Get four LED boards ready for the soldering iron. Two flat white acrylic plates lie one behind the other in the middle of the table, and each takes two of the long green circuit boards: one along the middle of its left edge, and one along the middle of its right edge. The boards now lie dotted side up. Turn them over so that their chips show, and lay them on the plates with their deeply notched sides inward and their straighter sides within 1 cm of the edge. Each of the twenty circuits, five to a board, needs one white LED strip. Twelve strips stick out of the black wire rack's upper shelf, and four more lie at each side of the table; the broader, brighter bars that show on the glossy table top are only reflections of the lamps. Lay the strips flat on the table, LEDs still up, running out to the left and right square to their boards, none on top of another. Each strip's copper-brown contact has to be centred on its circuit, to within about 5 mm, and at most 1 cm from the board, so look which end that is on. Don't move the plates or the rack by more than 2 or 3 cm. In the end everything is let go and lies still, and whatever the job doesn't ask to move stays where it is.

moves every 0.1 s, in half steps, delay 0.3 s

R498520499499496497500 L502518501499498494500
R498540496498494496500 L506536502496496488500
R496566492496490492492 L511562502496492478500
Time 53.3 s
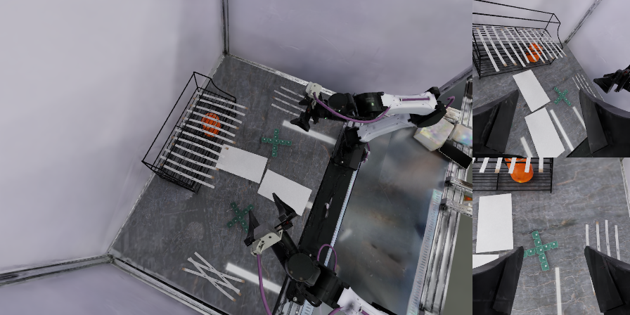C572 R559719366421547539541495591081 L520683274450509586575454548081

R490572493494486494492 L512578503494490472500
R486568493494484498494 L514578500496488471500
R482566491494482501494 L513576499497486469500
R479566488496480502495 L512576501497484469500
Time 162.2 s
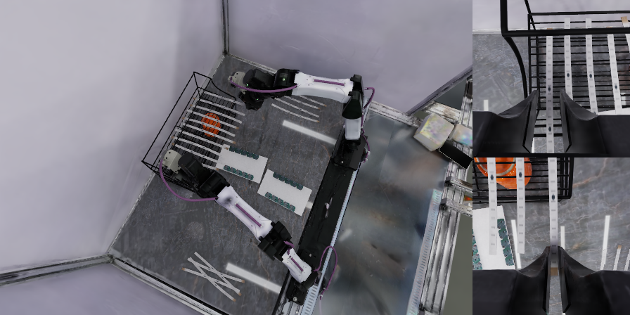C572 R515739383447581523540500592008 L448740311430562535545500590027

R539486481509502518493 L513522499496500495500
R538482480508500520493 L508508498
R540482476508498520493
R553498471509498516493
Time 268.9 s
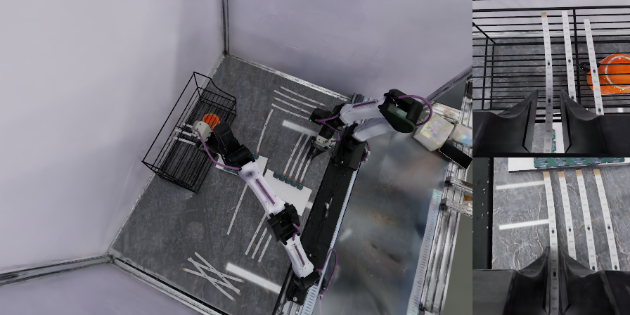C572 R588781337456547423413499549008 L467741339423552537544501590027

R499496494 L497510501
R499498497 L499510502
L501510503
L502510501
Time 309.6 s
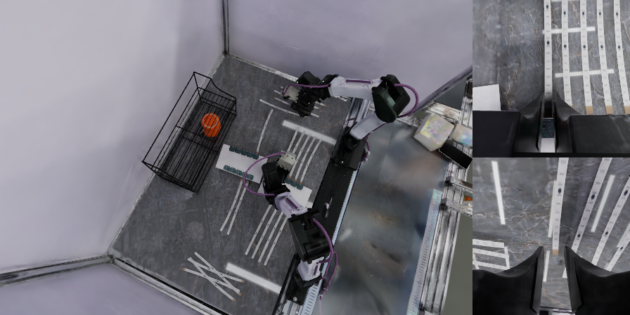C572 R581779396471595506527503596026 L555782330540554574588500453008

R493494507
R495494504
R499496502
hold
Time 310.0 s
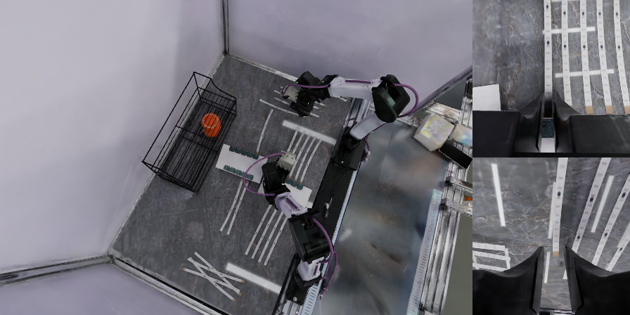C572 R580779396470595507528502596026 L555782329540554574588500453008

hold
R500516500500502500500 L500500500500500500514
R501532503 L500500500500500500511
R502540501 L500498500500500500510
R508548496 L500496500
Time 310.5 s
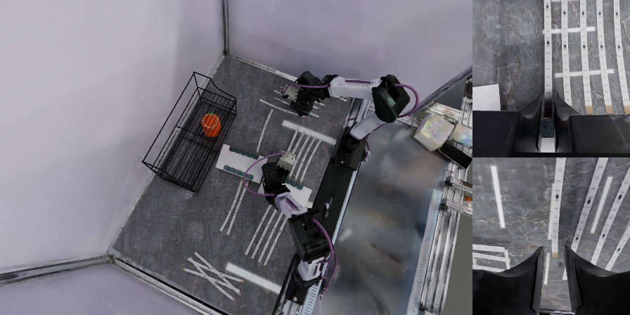C572 R579778397470595508529501596026 L555782329540554574588500453008

R515548488494502494500 L500480500
R515542488494502494500 L500464500
R515534488493502496500 L486452478498492499500
R516530487494502494500 L471448457494484498500
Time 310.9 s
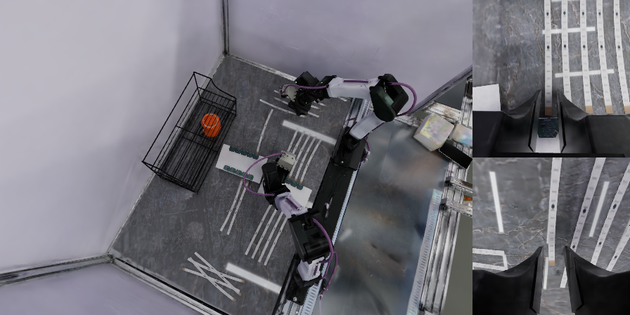C572 R577780398467594510529500596026 L555781330540554574588500453019

R520528485494502494500 L471464457492482497500
R520526485493502493500 L461486440487476494500
R521526483493500493500 L451504429484470494500
R521526483493500493500 L445514410481466492500
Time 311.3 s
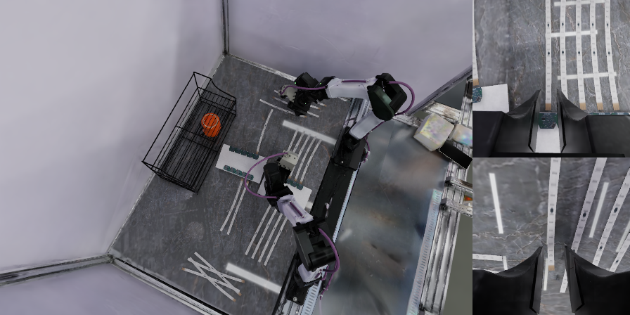C572 R577782399466594511530499596026 L554772328538551577589502455019

R520522485494500494500 L455508431484472494500
R514516490496500495500 L452498439487472494506
R506506499 L452500434487472494506
L446506416484466492505
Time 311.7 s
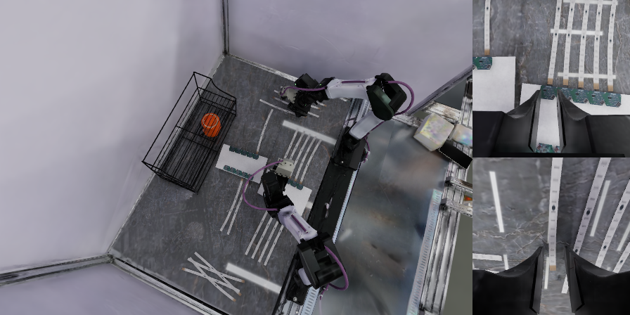C572 R578784398468594510530500595026 L548770318529554579594500466019

L457508431486472493500
L458504433486472493500
L460508430486472493500
L450510413482466491500
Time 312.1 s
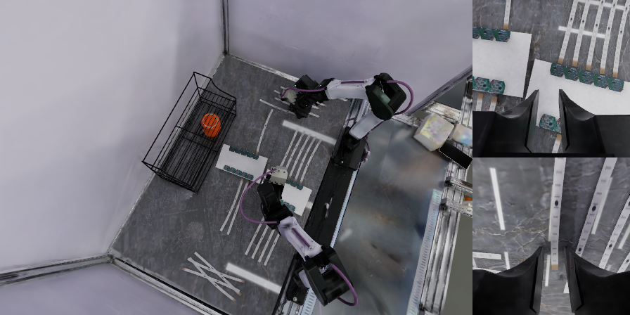C572 R579785397469595509530501595026 L541767309518555581598499479024

L459510429487472491500
L460508430487474491506
L462512427485474490506
L455512412482468488500
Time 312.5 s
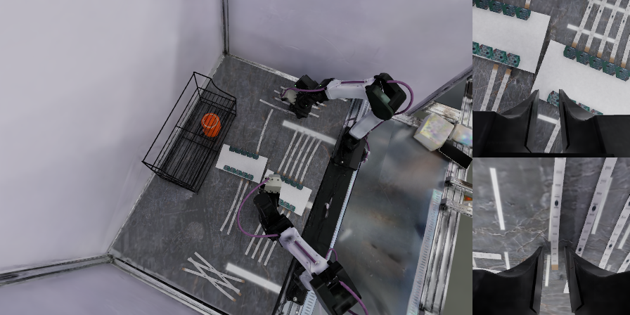C572 R579785397469595509530501595026 L534764299507557582600498493024

L466512429485474490500
L468512428485474490500
L469516424484474487500
L459514410483468486500
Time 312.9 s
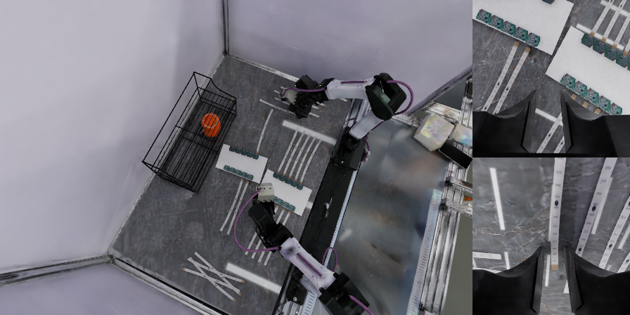C572 R579785397469595509530501595026 L527762290496558581600497507030

L468512428486474488500
L472512431486476488505
L470510427486476488505
L459506415484470487500
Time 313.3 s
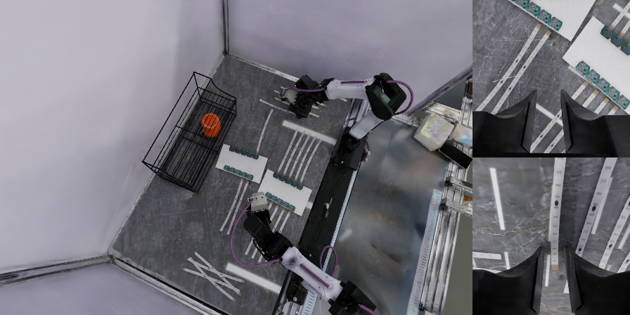C572 R579785397469595509530501595026 L521760280486561578598496521030

L466504432487476491500
L467496437487480494500
L460488434489480495500
L446480423489474498500
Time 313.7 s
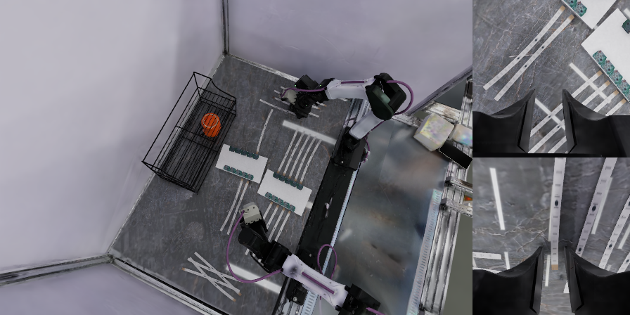C572 R579785397469595509530501595026 L515760269477564573593493536034

L453480437491478499500
L460480442491480499506
L459482436491480496506
L449478422491474496505
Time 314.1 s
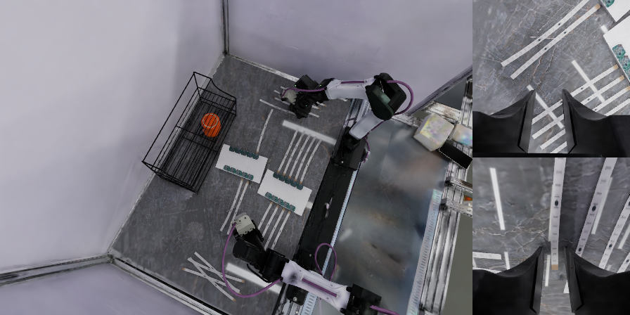C572 R579785397469595509530501595026 L510760259469568567587492549034

L454482436491480496500
L457488438491480496500
L460492434488480492500
L451490422488474492500
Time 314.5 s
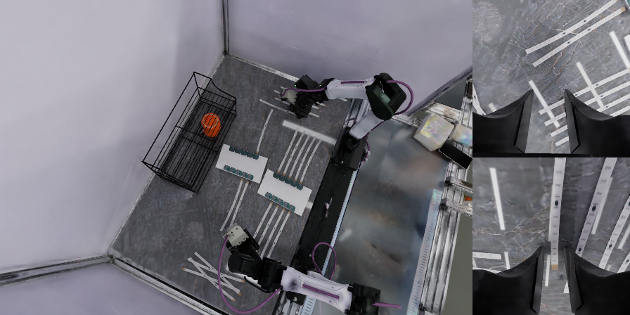C572 R579785397469595509530501595026 L504756250460569561580493560040

L455490434490478493500
L459490436490480493505
L459492432491478492505
L447488417491472492500
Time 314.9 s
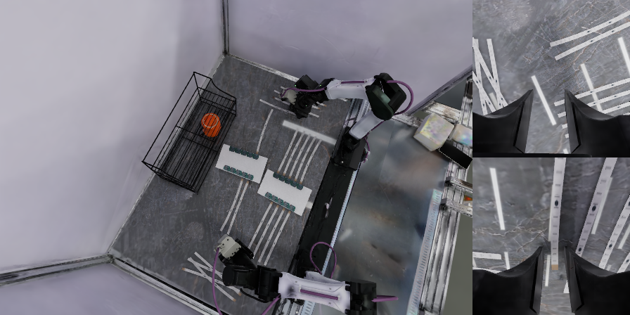C572 R579785397469595509530501595026 L497754240454571553571494570040

L456490432490478493500
L461492436491480492500
L465494441491480492500
L462492434493478493500
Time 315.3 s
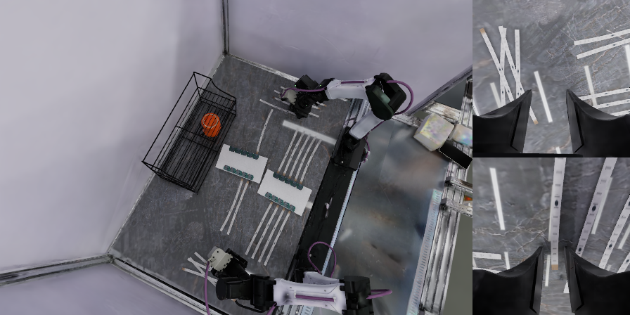C572 R579785397469595509530501595026 L491752231448573545562496579044

L463494437493480493500
L470496448494482491500
L478498464496488492500
L482500469497490493505
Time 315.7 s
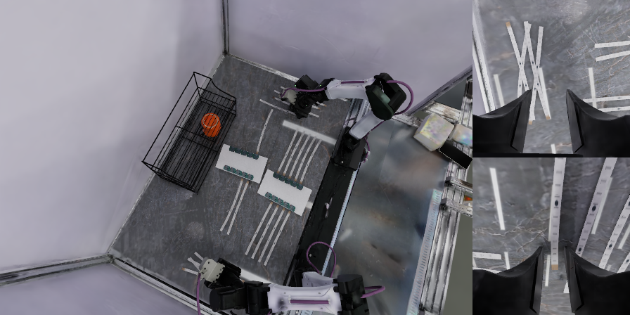C572 R579785397469595509530501595026 L486750223445574537554498584044

L486500471497490493505
L482500469497488493500
L481500471497488493500
L481500471498488492500
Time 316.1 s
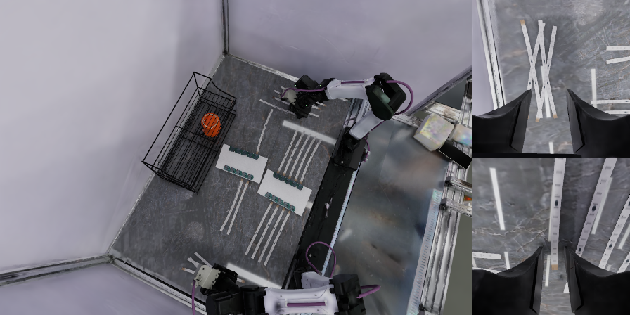C572 R579785397469595509530501595026 L483750218443575533549499587047

L482500469500488493500
L481498471500490493500
L487500477500492493500
L489502483500494493500
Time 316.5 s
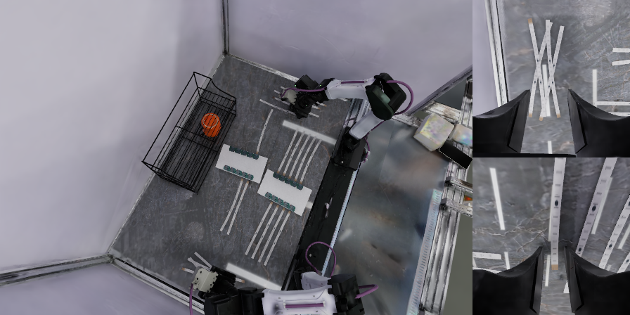C572 R579785397469595509530501595026 L482749216442576530546500589049

L493504486500494493500
L494504487500494493500
L493504486500496493500
L493502488500496493500
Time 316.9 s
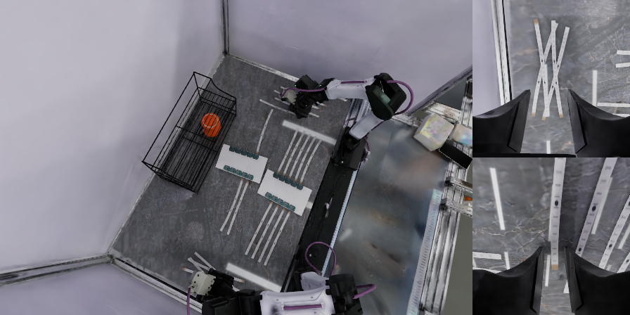C572 R579785397469595509530501595026 L481749214442576528544500590049

L495504489501496496500
L499502494
hold
hold
hold
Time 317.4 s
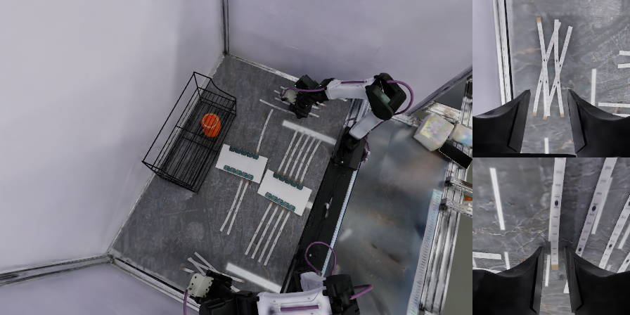C572 R579785397469595509530501595026 L480749213443577527543500590049

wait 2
R501504498 L503510499496500492500
R501506498 L508520498494498484500
R501506498 L519540501488496471493
R501506498 L529556503485494458493
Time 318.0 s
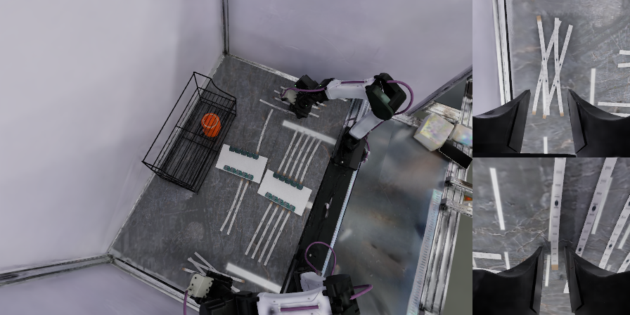C572 R579785397469595509530501595026 L480749213443578527542499591049

R501506498 L540566505481494449489
R501506498 L544568506479494445494
R503506499 L549568502477494444490
R503506499 L550568500477494444494
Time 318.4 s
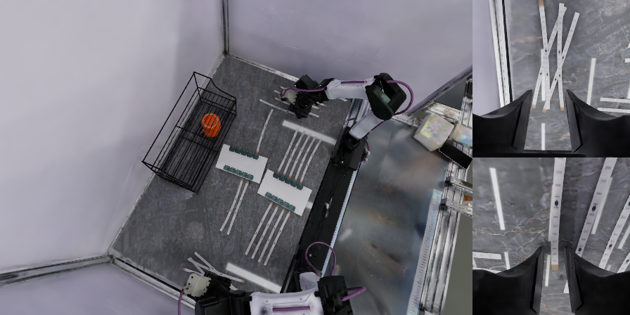C572 R579785397469595509530501595026 L481754211453586522539498592042

R503506499 L553566500477494444490
R501506498 L552560501478494447494
R501506498 L545542501482494459500
R501506498 L540532501484496463494
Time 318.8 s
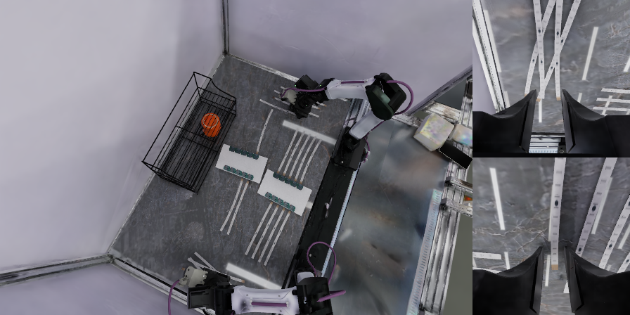C572 R579785397469595509530501595026 L485765212477597512536497593031

R503506499 L536524500485496468494
R503506499 L533524501487498469500
R503506499 L535524504488500471500
R501506498 L535520504491500474500
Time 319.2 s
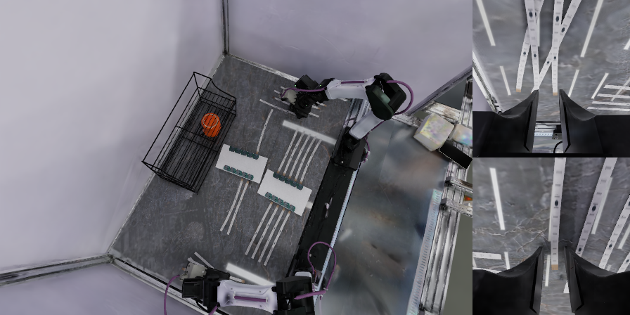C572 R579785397469595509530501595026 L489772212496600504532497595023

R501506498 L531516504491500477500
R501506498 L529514503493500478500
R503506499 L528514504491500477500
R503506499 L528512504493502478500
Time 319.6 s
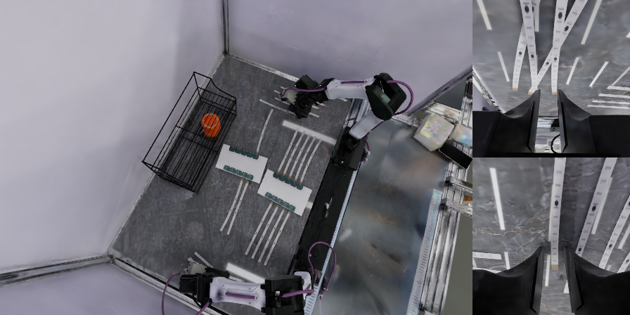C572 R579785397469595509530501595026 L491776212507600500530498595021

R501506498 L526508505492502483500
R501506498 L524502504494504487500
R501506498 L521498504497504491500
R503506499 L518498505497504491500
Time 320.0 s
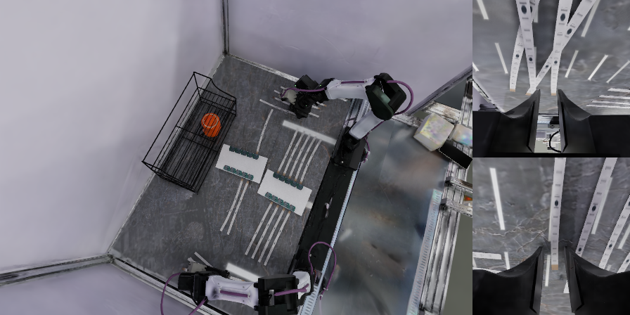C572 R579785397469595509530501595026 L492779212513599498529498596021

R501506498 L518498505497504491500
R501506498 L518498505497504491500
R501506498 L518498505498504492500
R503506499 L513500502499502494500
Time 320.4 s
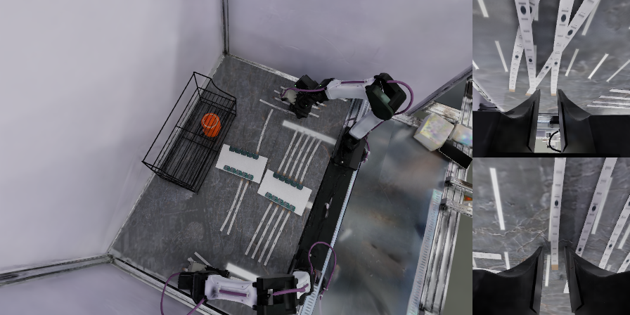C572 R579785397469595509530501595026 L493779212514599497529499596021

R503506499 L508500498
R503506499 L506502499
R501506498 L503502499
R501506498
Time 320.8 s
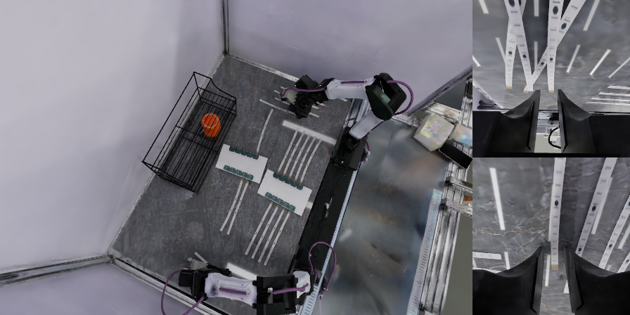C572 R579785397469595509530501595026 L494779212517598496530499595021

R501506498
R503506499
R503506499
R501506498
R501506498
R501506498
R503506499
R503506499
R501506498498500499474 L509516501
R501506498498500499474 L512532503
R502506497498500499485 L512538503
R503506495496500499493 L502536504
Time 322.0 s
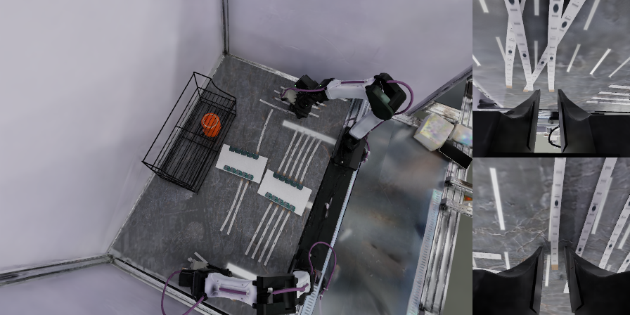C572 R579785397469595509530500595021 L495779212517598495530499595021

R503506492496500499493 L493526503
R502506494496500499493 L491520503
R502494494 L493512503
R503482492 L495508504
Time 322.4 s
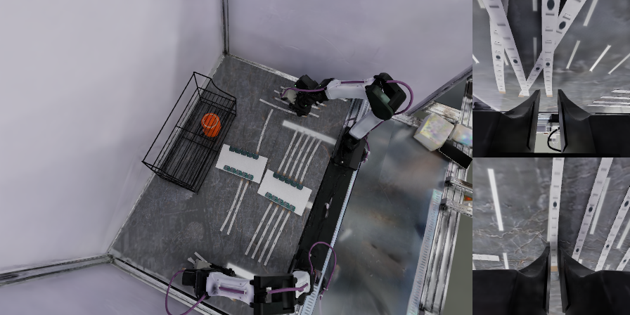C572 R579785398469595510530499595008 L498783212520598495530498595021

R501460491 L498506503
R499438490496502499493 L498504503
R482428483499512502493 L499504502
R466424482502520504493 L501504503
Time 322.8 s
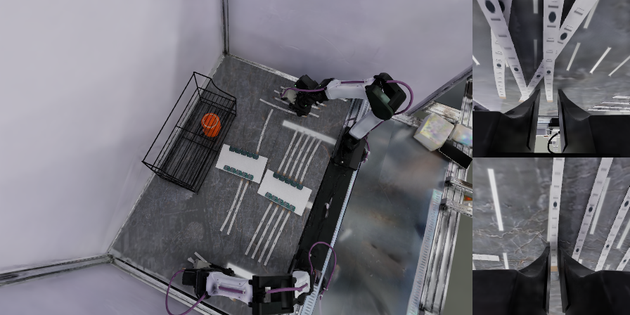C572 R579785398469595510530500595008 L497785212519598495530499595021

R445438471506534506493 L501504503
R434452466507546504493
R429464462507556504493
R424468466508564506493
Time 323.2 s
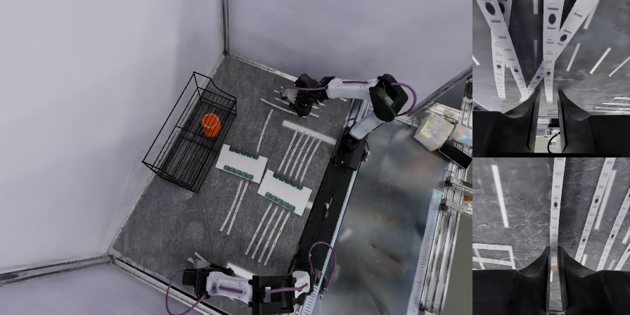C572 R578780394472596508534502594008 L497785212518598495530499595021

R423474468507568504493
R425474469508570506493
R422472469508570506493
R423472468510570507493
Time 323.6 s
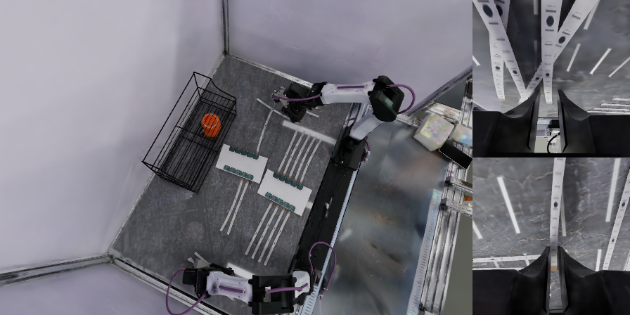C572 R568778385475596514551501586008 L497785213518598495530499595021

R423472468508570506493
R428474467509570504493
R428474467509570504493
R431474466509570504493
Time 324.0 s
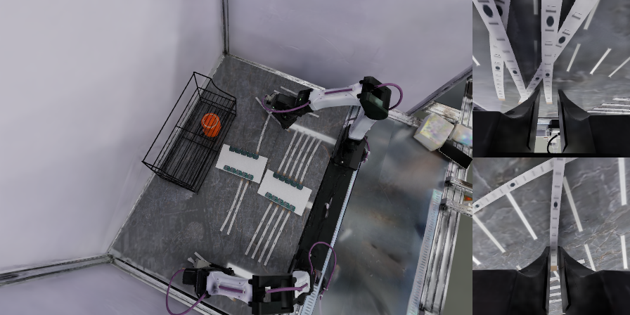C572 R557778378481596521573500569008 L497785213518598495530499595021

R433474463509570504493
R438474463511568502493
R439474462511568502493
R441474463512566501493
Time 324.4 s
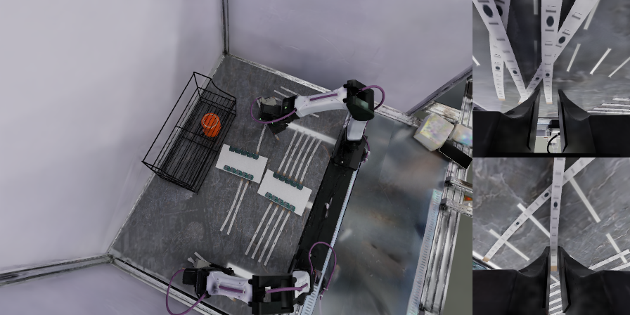C572 R546779370488596526589499545008 L497785213518598495530499595021

R445474463512566501493
R451472465511562498493
R471472478511550498493
R482472483509542497493
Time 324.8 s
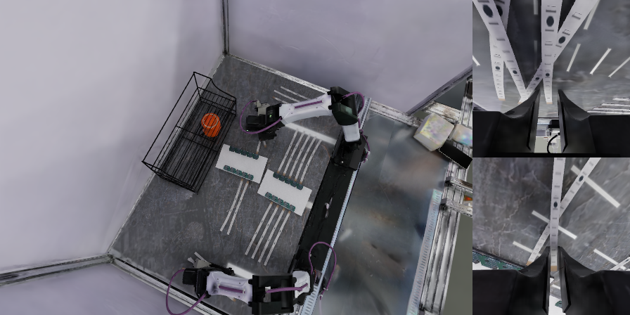C572 R533779362495595529598500517008 L497785213518598495530499595021

R491472489511536495493
R485470490511532498493
R486472488511526498493
R494472491509522497493
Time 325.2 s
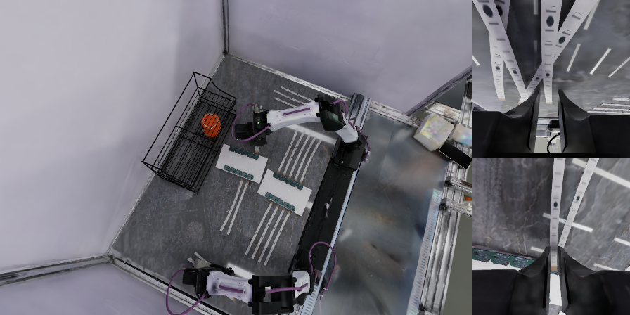C572 R526780356503595530600499494008 L497785213518598495530499595021

R501470498509516497493
R500470500509514497493
R501470498508512496493
R494472494508512498493
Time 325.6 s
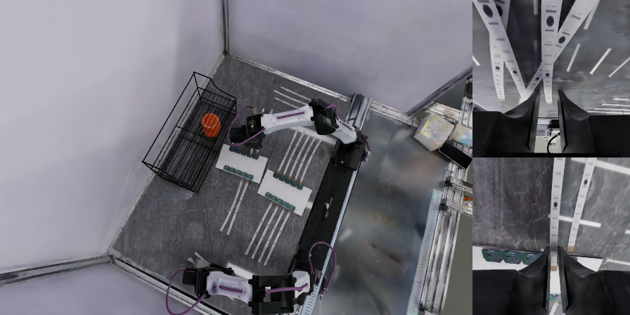C572 R522780354507595531598499482008 L497785213518598495530499595021

R496474492507512497493
R502474494507510497493
R505472496507506497493
R510472499507504497493
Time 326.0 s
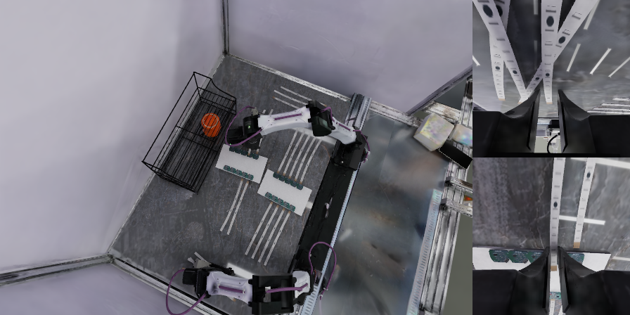C572 R520780353509595531597499476008 L497785213518598495530499595021

R510470499507500497493
R507470500
R506472502
R506476502
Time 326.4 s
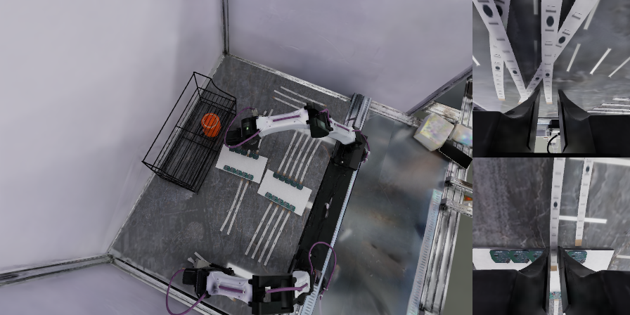C572 R520780352511594531596498472008 L497785213518598495530499595021

R507482504
R506488506
R501490506
R498492503
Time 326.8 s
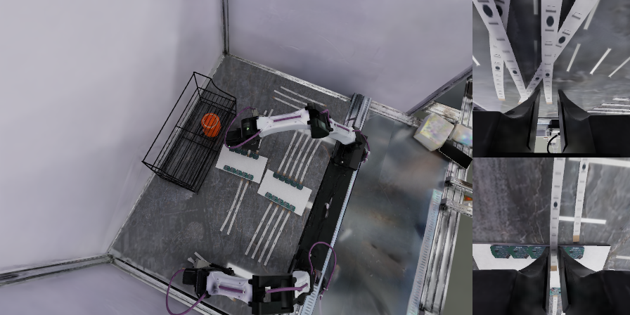C572 R520778351511594532596498473008 L497785213518598495530499595021

R496494502
R497494501
R496494499
R496494499
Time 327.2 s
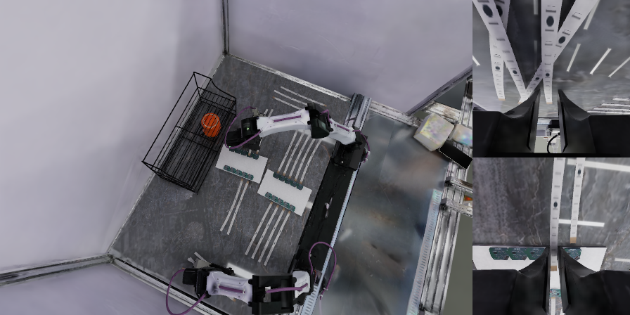C572 R521777352512593534596497473008 L497785213518598495530499595021

R496494499
R496494499
R496494499
R497496501
R497496501
R497496501
R497496501
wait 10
R504504508497500501493 L500502500
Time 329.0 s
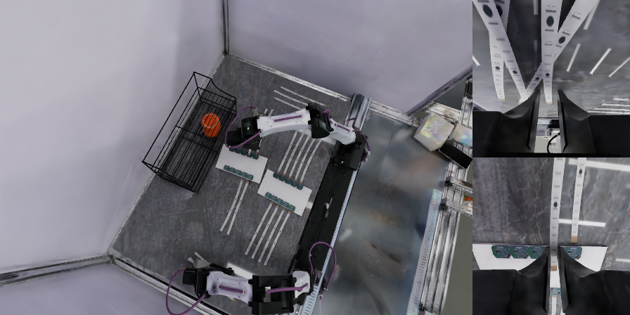C572 R521776352511593534596498473008 L497785213518598495530499595021

R509506518 L500504500
R517514533494498501493
R525522546494496498493
R524528547492496497493
R517532536492496497493
R514536522492494497493
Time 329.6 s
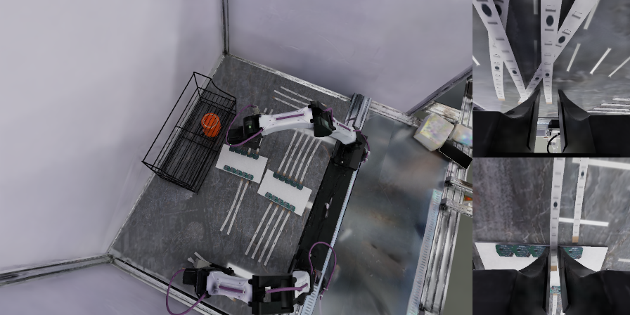C572 R521775354509594534596501473008 L497785213518598495530499595021

R513534509493494496493
R512534503493496496493
R510532499493498496493
R511534498494498494493
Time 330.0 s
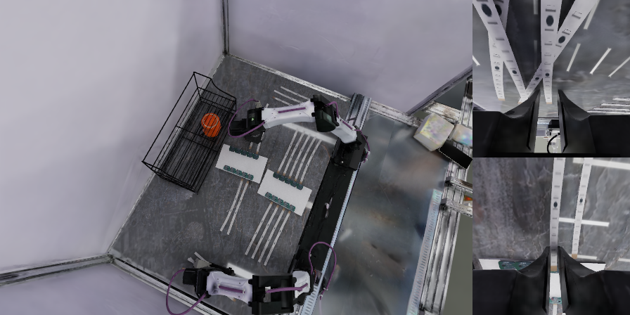C572 R523778360508594532596501474008 L497785213518598495530499595021

R513534494494498494493
R513534492496498492493
R514534490496498492493
R515530488496498492493
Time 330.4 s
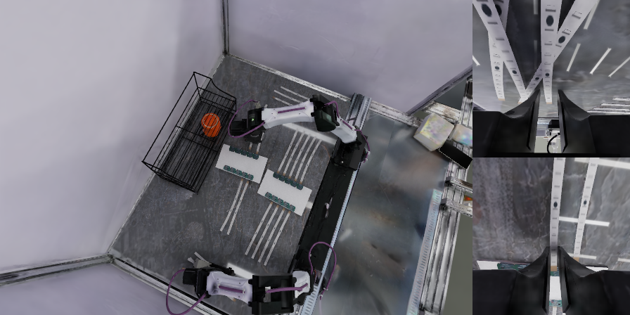C572 R522779360506595532597502475008 L497785213518598495530499595021

R517530489497500491493
R518530491495500489493
R519530493495500489493
R519530493495500489493
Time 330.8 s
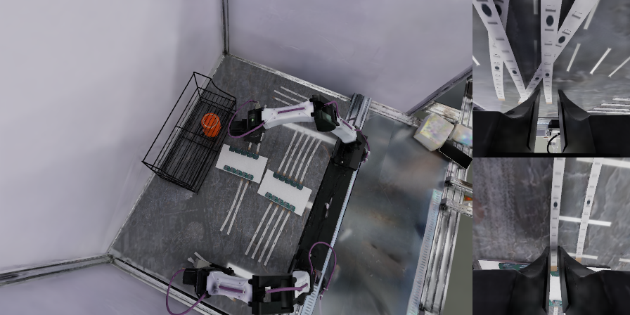C572 R521780360505595532597503475008 L497785213518598495530499595021

R519530493497500491493
R519530493497500491493
R515526496498500492493
R507520497
R504516498
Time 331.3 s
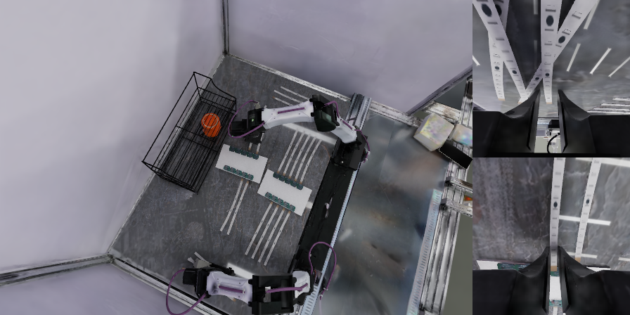C572 R522780360506595531597502475008 L497785213518598495530499595021

R503514499
R503510499
R501504498
hold
